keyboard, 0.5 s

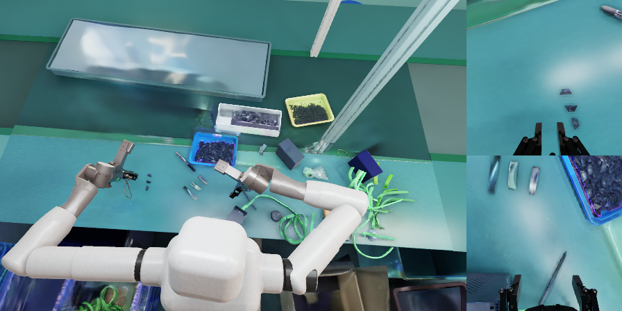R 29 1120 304, -24 96 15, 54 0 84, 69. L -446 1158 376, 12 94 31, 94 0 -34, 19. Camera 1250, 1 93 38, 100 -1 0

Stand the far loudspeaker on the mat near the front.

R> d116 f28 s50 q4 L> a6 r7 w6
